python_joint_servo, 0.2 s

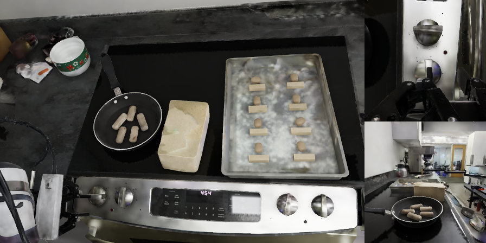R joints 75 22 -25 -147 -61 152 24, 316 238 38, 41 -38 -83, -90 -1 -44, 40. Camera -4 -208 872, 56 22 -80, 14 -98 -17
arm.servo_j([1.310, 0.380, -0.435, -2.573, -1.068, 2.645, 0.412])
arm.gripper.move(0.040)

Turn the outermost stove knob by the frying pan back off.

arm.servo_j([1.307, 0.412, -0.437, -2.523, -1.085, 2.636, 0.433])
